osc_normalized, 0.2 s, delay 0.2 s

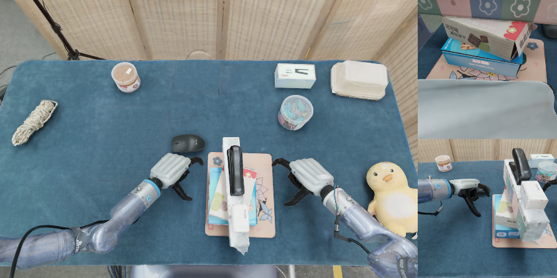R 391 -227 60, -19 76 -62, 97 23 -1, 104, tips -34 66 138, -40 155 144, -43 71 94, -50 77 71, -59 81 52. L 400 26 39, -19 -60 -78, 96 -27 -3, 98, tips -12 68 141, -5 153 151, 13 75 101, 26 80 83, 41 83 71. Camera 230 -24 836, 36 1 -93, 2 -100 -1

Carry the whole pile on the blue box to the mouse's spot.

[-0.003, 0.022, -0.031, 0.014, 0.009, -0.008, -1.00, 0.000, 0.000, 0.000, 0.000, 0.000, 0.000, 0.000, 0.000, 0.000, 0.000, 0.000, 0.000, 0.000, 0.000, 0.000, 0.008, 0.004, 0.006, 0.005, -0.004, -0.001, -0.98, 0.000, 0.000, 0.000, 0.000, 0.000, 0.000, 0.000, 0.000, 0.000, 0.000, 0.000, 0.000, 0.000, 0.000, 0.000]
